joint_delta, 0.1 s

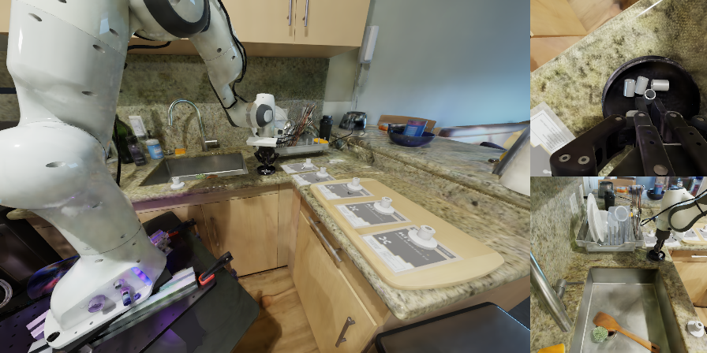R joints -10 27 17 -113 -12 138 -10, 612 66 190, 0 0 -100, -38 92 0, 9. Camera 41 -440 534, 66 60 -46, 66 -75 -2

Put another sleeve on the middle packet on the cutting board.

R499496500495501501499491
